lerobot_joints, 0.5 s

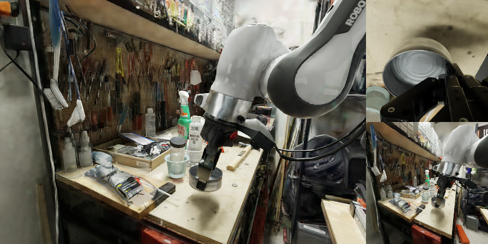R joints 4 -7 10 -156 -5 166 9, 449 120 64, 26 4 -96, -17 99 0, 4. Camera 294 492 291, 48 -86 -19, -87 -48 0
{"j1.pos": 4.4, "j2.pos": -7.1, "j3.pos": 10.3, "j4.pos": -156.5, "j5.pos": -5.3, "j6.pos": 166.3, "j7.pos": 9.3, "grip.pos": 5}

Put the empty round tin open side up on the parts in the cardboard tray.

{"j1.pos": 6.4, "j2.pos": -10.5, "j3.pos": 9.1, "j4.pos": -154.6, "j5.pos": -1.9, "j6.pos": 160.4, "j7.pos": 5.8, "grip.pos": 0}
